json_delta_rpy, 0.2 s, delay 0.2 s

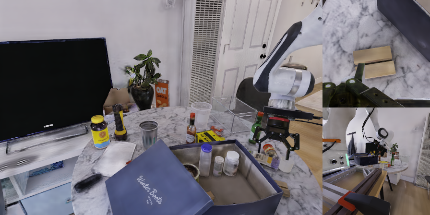R 348 -89 113, -22 56 -80, 96 28 -7, 88. Camera 254 579 577, 65 -62 -43, -69 -72 0

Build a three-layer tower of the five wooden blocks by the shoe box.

{"arm": {"position": {"x": 25.1, "y": 45.5, "z": 8.0}, "rotation": {"roll": -5.5, "pitch": -0.1, "yaw": -7.2}}}
